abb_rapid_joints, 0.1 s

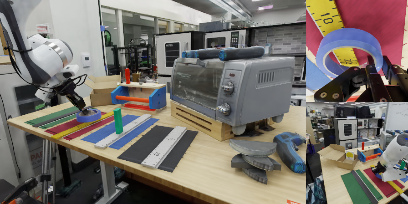R joints 24 20 8 -128 -62 155 102, 511 299 43, 44 -11 -89, 27 96 2, 15. Camera -16 -410 305, 81 52 -28, 53 -85 -5
MoveAbsJ [24.3,20.0,7.9,-128.1,-62.5,155.4,102.4], vmax, fine, tool0;
g_MoveTo 15.1;

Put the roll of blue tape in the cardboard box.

MoveAbsJ [21.7,15.7,11.2,-126.9,-49.8,152.5,89.2], vmax, fine, tool0;
g_MoveTo 0.2;
